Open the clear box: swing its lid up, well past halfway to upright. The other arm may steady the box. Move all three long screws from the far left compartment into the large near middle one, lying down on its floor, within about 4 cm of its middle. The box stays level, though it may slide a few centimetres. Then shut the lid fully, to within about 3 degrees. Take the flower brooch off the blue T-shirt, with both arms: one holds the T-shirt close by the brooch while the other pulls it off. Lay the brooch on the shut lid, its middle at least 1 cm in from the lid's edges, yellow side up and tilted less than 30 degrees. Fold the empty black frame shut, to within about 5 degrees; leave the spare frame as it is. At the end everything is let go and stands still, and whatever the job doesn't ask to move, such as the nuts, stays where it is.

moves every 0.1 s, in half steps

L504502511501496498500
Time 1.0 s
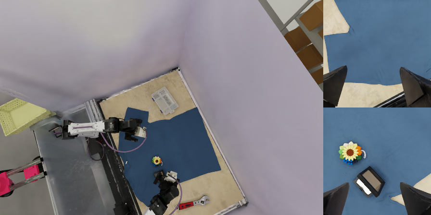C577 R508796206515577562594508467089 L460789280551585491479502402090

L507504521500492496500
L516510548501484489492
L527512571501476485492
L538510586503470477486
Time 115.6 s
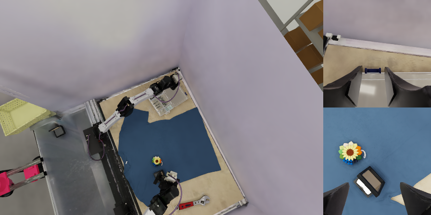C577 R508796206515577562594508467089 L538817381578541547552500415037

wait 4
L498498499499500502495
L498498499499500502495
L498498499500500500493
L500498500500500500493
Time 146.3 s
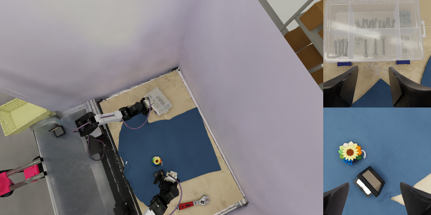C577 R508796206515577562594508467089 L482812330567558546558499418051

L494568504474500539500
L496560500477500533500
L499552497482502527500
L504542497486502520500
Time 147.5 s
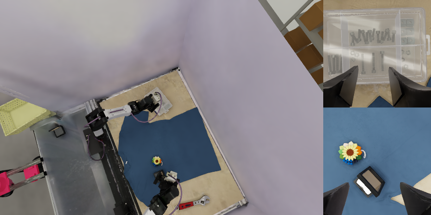C577 R508796206515577562594508467089 L491815335561568541557498418051

L495546493489504517500
L493546492489504517500
L487546489489502517500
L479546488489502517500
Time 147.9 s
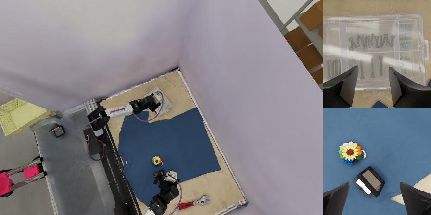C577 R508796206515577562594508467089 L494815336562568540556498417051

L478546487491502518500
L476546486489502517500
L476546486491502518500
L476546486489502517500
L478544487490502515500
L476544486490502515500
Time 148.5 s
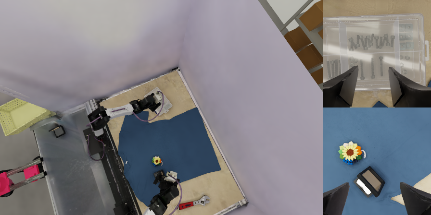C577 R508796206515577562594508467089 L494815337561568540556499417051

L477544484490502515500
L477544484490500515500
L478532487491500513500
L478520487491500513500
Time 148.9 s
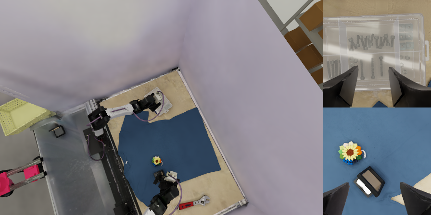C577 R508796206515577562594508467089 L494815337561569540556499417051

L481496488491498513500
L483472489492496512500
L483456489496496509500
L488440492
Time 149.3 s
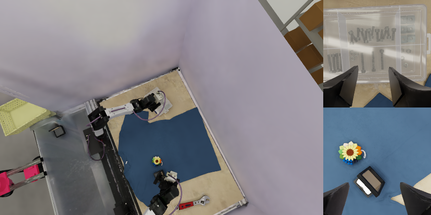C577 R508796206515577562594508467089 L491815335555575537556499417051

L474444485
L460446478504496493500
L443452470505496489500
L431466464505496489500
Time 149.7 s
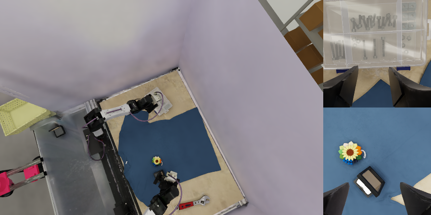C577 R508796206515577562594508467089 L484813331553577535556500417051

L452474474505496489500
L473490487506496487500
L490500497507496486500
L496498500507496486500
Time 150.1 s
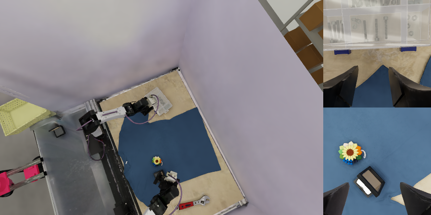C577 R508796206515577562594508467089 L477817327551579534556500417051

L506496505508496484500
L518488513509496482500
L522492515509496482500
L516494512507496486500
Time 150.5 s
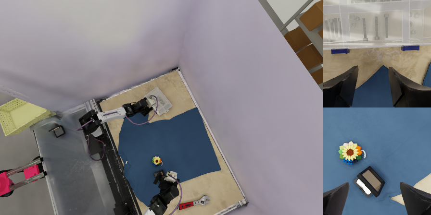C577 R508796206515577562594508467089 L477818328553577536556500417051

L513500511506496487500
L511506510505496489500
L509510509504496491500
L511510510504496491500
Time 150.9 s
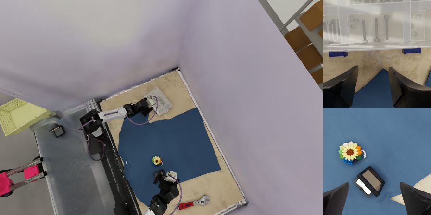C577 R508796206515577562594508467089 L478820328554576536556499417051

L511510510504496491500
L509504509505496489500
L507498508505496489500
L507492508505496489500
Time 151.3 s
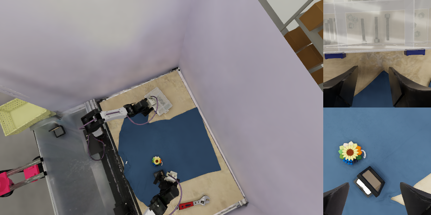C577 R508796206515577562594508467089 L478822328554576536556499417051

L509490509504496491500
L507490508504496491500
L505490507504496493500
L504492504503498495500
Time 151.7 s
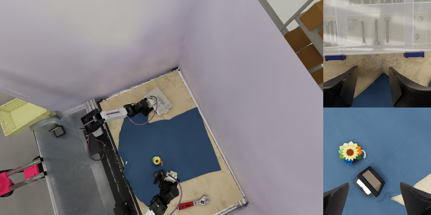C577 R508796206515577562594508467089 L479822329556574537557499418051

L503492504
L503492504
L499494502
L499494502
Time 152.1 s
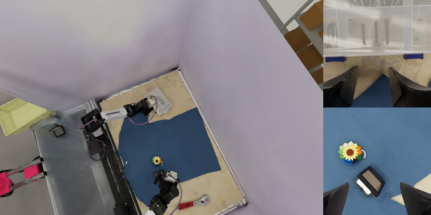C577 R508796206515577562594508467089 L479822329557573538557498418051

L497494501
L499494502
L497494501
L499494502
L497494501
L498496499
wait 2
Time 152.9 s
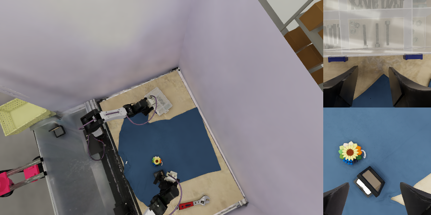C577 R508796206515577562594508467089 L479821329557573538557498418051

L498504499
L498504499
L498504499
L498504499
hold
L498504499
L498504499
L506504501
L512504504
L521504508
L530502512
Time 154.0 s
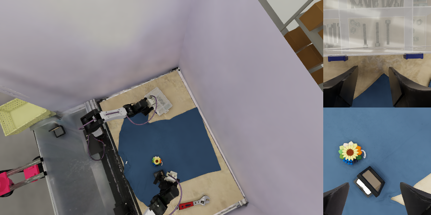C577 R508796206515577562594508467089 L479821329556573538557499418051

L537502516
L540502518
L539504515500502500500
L539504515
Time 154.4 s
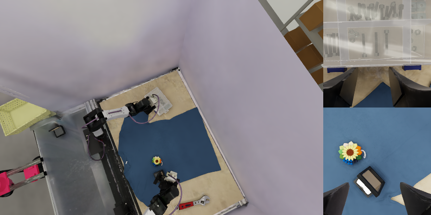C577 R508796206515577562594508467089 L483821331556573538557499418051

L530504511
L532502511500504500500
L537498511
L540498513
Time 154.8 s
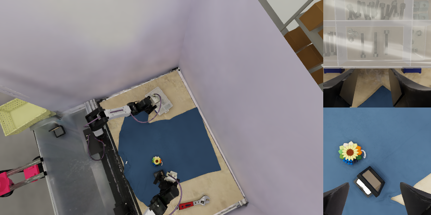C577 R508796206515577562594508467089 L485822332555575537557499418051

L542498514
L540498513502504496500
L542496514502504496500
L538496510503504495500
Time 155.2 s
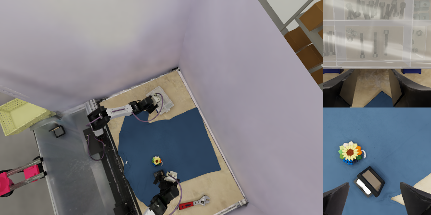C577 R508796206515577562594508467089 L487823334554575537557499418051

L532494507503504495500
L529494505503504495500
L529494505503504495500
L529494505503504495500
L529494505503504495500
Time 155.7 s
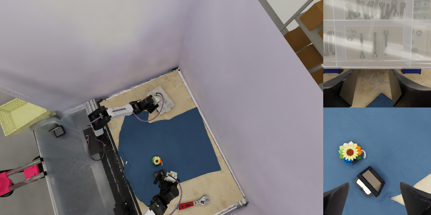C577 R508796206515577562594508467089 L488823334554575537557499418051

L524494505503504495500
L518494504503504495500
L513494502
L512494504
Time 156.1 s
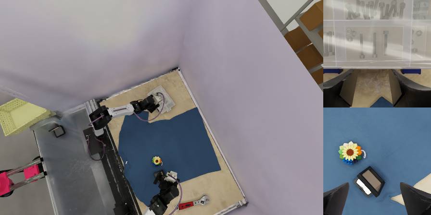C577 R508796206515577562594508467089 L489823335555575537557500418051

L510494503
L508496502
L504496500
hold
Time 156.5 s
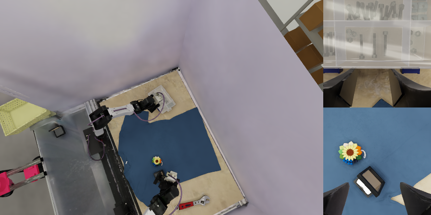C577 R508796206515577562594508467089 L490822335556574538556500417051

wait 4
L488496492
L478492485
L462482468
L446472451
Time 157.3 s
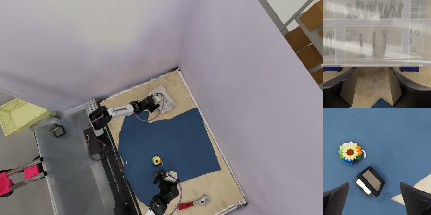C577 R508796206515577562594508467089 L489822334557573537556499417051

L450452433
L467440421
L475456429496498504500
L467478423495498511506
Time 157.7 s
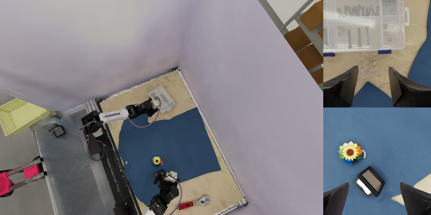C577 R508796206515577562594508467089 L490810324564568536551497414052

L459488424494500513506
L461484416495504511505
L463488404497516505505
L464498402498522504505
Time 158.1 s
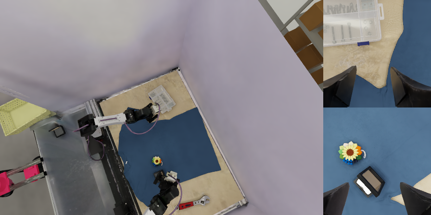C577 R508796206515577562594508467089 L490805312568567530545495411059

L460516422499520506500
L472518421499526502505
L478516418500532496505
L481512430503528495500
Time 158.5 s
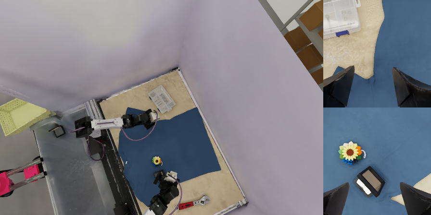C577 R508796206515577562594508467089 L489806300572566521533495406065

R500500504497498501494 L485504421502532492505
R500502509496494503494 L491498420504536488505
R502502510496494504495 L489504432502530492500
R504504520490488506486 L486506424502534492505
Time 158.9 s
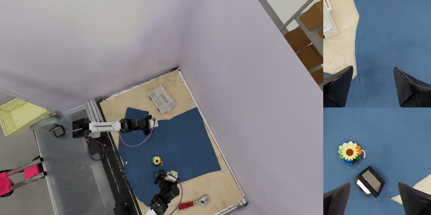C577 R509796206514578561594509467082 L490805289578561509516494402070

R502502528487482509486 L488504420503536490505
R499502524489482508490 L484508432502530492500
R494506530485476513478 L487506422503534490505
R489510532480472517479 L489504419504536488505
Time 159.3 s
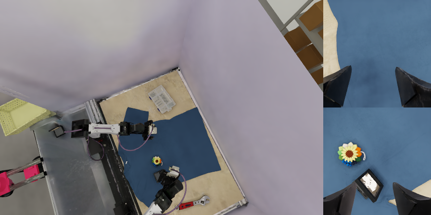C577 R511797210507582557596511473057 L491805278583556497500494400076

R489506532483474516486 L487504431502532492500
R483512534480470517479 L486504424503536490505
R477516529476468522480 L487502422502536487505
R482508527480472517486 L484508432502530492500
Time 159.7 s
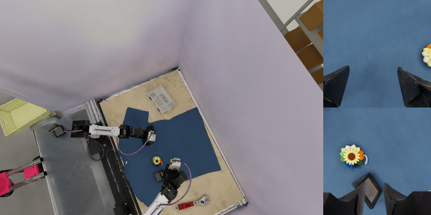C577 R513797217496587550598514484031 L492804267585550483482496402082

R480518523482474518483 L483512420502534492505
R473524514481476520484 L486514420502534492500
R479518516485478517489 L484520423503532495500
R482534522488482514492 L482534415504528497500
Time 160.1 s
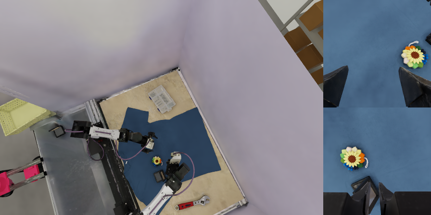C577 R513801222487590542598518491013 L493801255585543469466498406086

R478548518488484514492 L480544414504522502500
R480552519492488512495 L479548416503518504500
R486546520496490509496 L480550428502510505500
R488538519497492505500 L485548446504500506500
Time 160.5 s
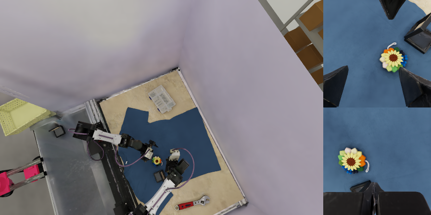C577 R511808223481591537597523494000 L492804240581542458454500411086

R493530519501494503500 L486544460504494506500
R494528517501494503500 L486542469503492508500
R494524513 L488534483501490507500
R492520507 L492530489501490507500
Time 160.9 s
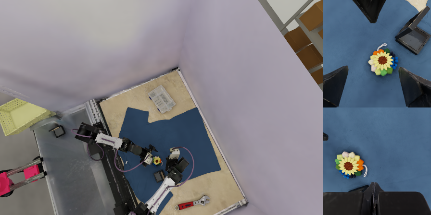C577 R512811225481591538597522495000 L492807233580542458454501411086

R490516506 L493526492500490504500
R489514504 L491526491501492507500
R489514504 L492526489501492507500
R489514504 L491524491501494507500
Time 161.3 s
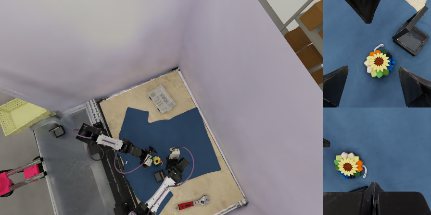C577 R512811225481591537597522495000 L491809230581542459454500411086

R489512504 L494522490502494505500
R490508502 L495518493500494504500
R493502501 L497514496500492504500
R496498498 L497512501500492504500
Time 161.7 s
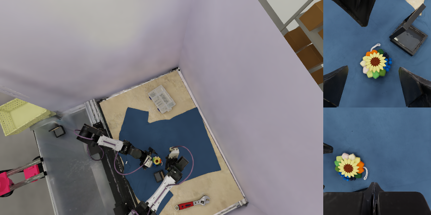C577 R511813226479591537597523497000 L491810229580543459454500411086

L496512503500492504500
L496512504500494504500
L496512504500494504500
L496512504500496504500
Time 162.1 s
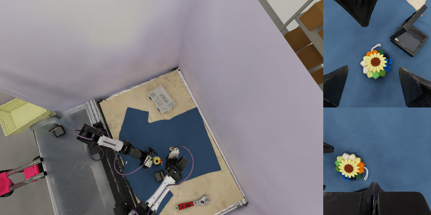C577 R511813226479590537597524497000 L491810229581543460456500410086

L496510503
L496508503
L495508502
L495506502
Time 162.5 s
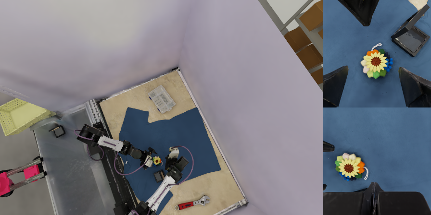C577 R510813226479591537597524497000 L491811229581543461457499410086

L495506502
L495506502
L495506502
L495506502
L496506500
L496506500
L496506500
L496506500
L497504501
L497504501
L497504501
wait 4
R502508501 L503510499
R502518501 L507516495
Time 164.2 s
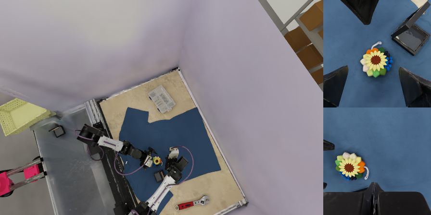C577 R510813225478591536597525497000 L491812229581545461457499410086

R503536504 L516530490
R507544508 L522534486
R510542512504502496500 L528522485
R513540513507502495500 L530506484496500489500
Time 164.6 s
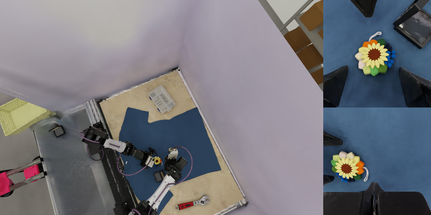C577 R509819224477591535597526497000 L490822229578550462457499410086

R514538516507502495500 L536490482495500487500
R514534516504502496500 L537484483494500486500
R514526518504500496500 L537480485494500486500
R513526515 L537480485494500486500
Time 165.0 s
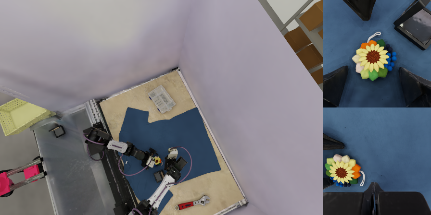C577 R509821225478591536597524497000 L492824228578549462456499410086

R510530512 L534484486495500488500
R509536509 L533490487496498489500
R508538506 L530496488497498492500
R508536506 L525496490496498494500
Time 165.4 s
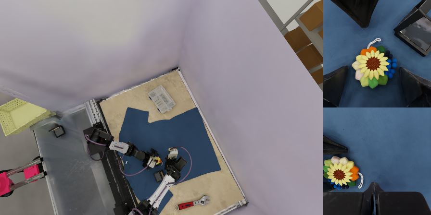C577 R510822225479590537597523497000 L494824227580546461456499410086

R506534505 L520496492
R505532507 L516496495
R505532507 L513496495
R504530504 L513496495
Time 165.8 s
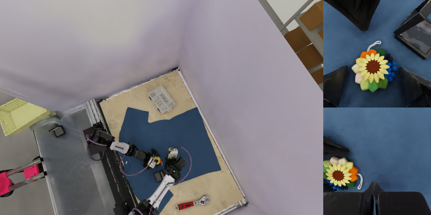C577 R510823225479590538597523497000 L495824226580545461456499410086

R504530504 L511496496
R504526504 L507498499
R503516504 L504498500
R504504502
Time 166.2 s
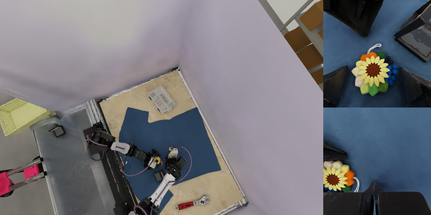C577 R510826226479591537597524497000 L496824226580545461456499410086

R504502502
R504502502
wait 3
L500498500500500500460
L500498500500500500460
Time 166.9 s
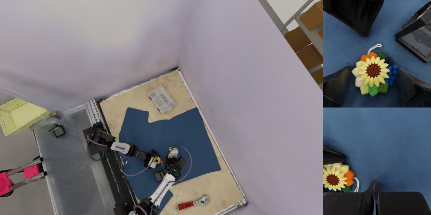C577 R510826226479590537597524497000 L496824226581544461457499410070

L500498500500502500465
L501498503501500498476
L501498503501500498476
L501498503501500498476
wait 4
L496488503
L494478504
L488466505
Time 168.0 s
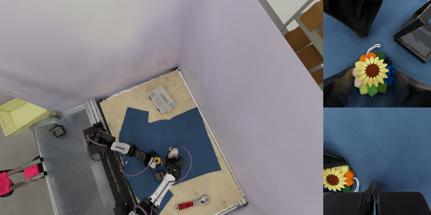C577 R510826226479590537597524497000 L496824226580545461457499410065

L485452508
L479438525
L478424540
R500502496 L475416555
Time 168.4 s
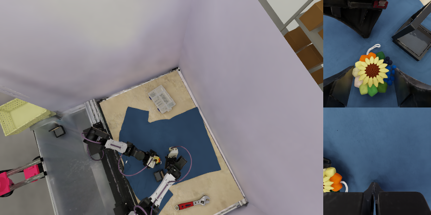C577 R510826226478590538597524498000 L494816229581544462458500409065

R500502496 L470430570
R500502496 L464450569503502504490
R502502496 L466468573501498507490
R502502496 L472480575501492507490
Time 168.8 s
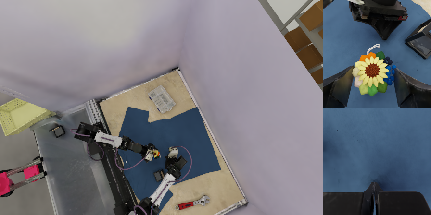C577 R510826226478590538597524498000 L493805241584541466462501407065

R502500496 L474486583501488507490
L477496560501492507490
L484496559499488506490
L491498563500484504490
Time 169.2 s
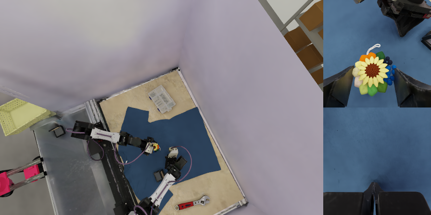C577 R510826226478590538597524498000 L493804252586543474470501404065

L496500581498476504490
L497496565499480502490
R500492496 L496492567497478501490
R500484496 L499490571497476501490
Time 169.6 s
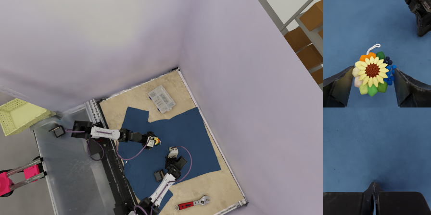C577 R510826226478590538597524498000 L493804262588545483480501402065

R499474493 L501488588496468500490
R498474495 L502488572496474498490
R497456492 L506482570497474496490
R495434491 L509478572497472496490
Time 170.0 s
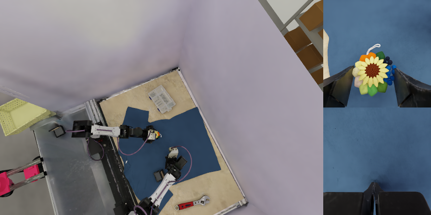C577 R511826226479591536597523497000 L494805274589546495494501400065

R495414491 L512476588497466496490
R494420495 L514476571496472496490
R492410489 L516476571496472494490
R490398484504502500500 L516484572497472496490
